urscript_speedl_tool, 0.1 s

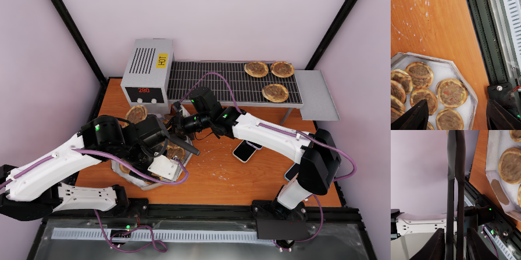R -116 585 342, -91 40 -11, 38 92 11, 17. L -117 589 218, 29 96 3, -32 13 -94, 50. Camera 851, -1 85 52, 100 2 0

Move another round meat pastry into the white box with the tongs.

speedl(in_tool([-0.026, 0.106, 0.090, 0.10, -0.30, 0.39]), a=5) # right
rq_move(221) # right
speedl(in_tool([0.029, -0.043, -0.017, -0.03, 0.12, 0.04]), a=5) # left
rq_move(112) # left
